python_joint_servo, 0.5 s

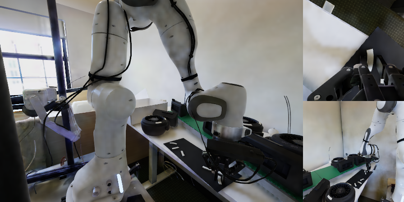R joints 9 5 -40 -155 10 159 -76, 341 -223 16, 0 0 -100, -59 81 0, 22. Camera -75 -438 381, 48 85 -20, 87 -49 1
arm.servo_j([0.162, 0.093, -0.704, -2.699, 0.183, 2.773, -1.322])
arm.gripper.move(0.022)

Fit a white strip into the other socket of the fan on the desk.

arm.servo_j([0.153, 0.093, -0.699, -2.694, 0.186, 2.770, -1.322])
arm.gripper.move(0.000)
